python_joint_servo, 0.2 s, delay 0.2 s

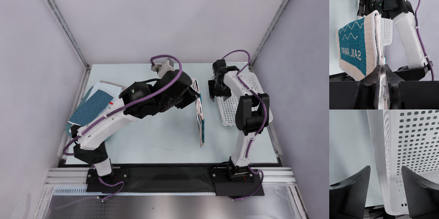R joints 7 114 94 -56 10 5, 401 -281 97, 26 -14 -95, 0 -99 15, 56. L joints -69 101 132 -66 -26 -78, 199 -89 420, 68 -53 -51, 5 -66 75, 9. Camera -172 10 943, 51 1 -86, 0 -100 -2
right.servo_j([0.117, 1.986, 1.637, -0.982, 0.173, 0.086])
right.gripper.move(0.056)
left.servo_j([-1.200, 1.766, 2.299, -1.154, -0.449, -1.360])
left.gripper.move(0.009)

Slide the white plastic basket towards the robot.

right.servo_j([-0.014, 1.684, 1.580, -0.973, 0.039, -0.031])
left.servo_j([-1.281, 1.911, 2.349, -0.985, -0.533, -1.372])
left.gripper.move(0.000)
